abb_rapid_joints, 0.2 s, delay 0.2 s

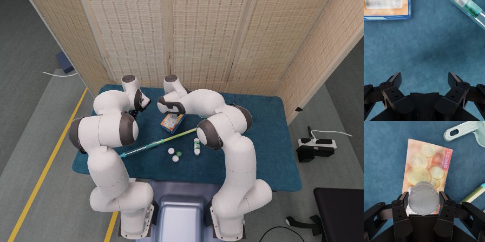R joints 20 32 10 -102 -7 132 9, 576 64 104, -1 -1 -100, -37 -93 1, 54. L joints 5 14 -2 -126 1 140 80, 553 281 128, 0 0 -100, -85 52 0, 85. Camera -154 -3 1208, 52 1 -86, 2 -100 0
T_ROB_R: MoveAbsJ [19.6,31.8,10.1,-101.7,-7.1,132.3,9.4], vmax, fine, tool0;
T_ROB_R: g_MoveTo 53.6;
T_ROB_L: MoveAbsJ [5.2,13.7,-2.0,-126.3,0.5,140.1,79.6], vmax, fine, tool0;
T_ROB_L: g_MoveTo 85.0;

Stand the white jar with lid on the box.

T_ROB_R: MoveAbsJ [19.8,33.2,9.9,-101.4,-7.4,133.6,9.7], vmax, fine, tool0;
T_ROB_R: g_MoveTo 13.9;
T_ROB_L: g_MoveTo 84.6;
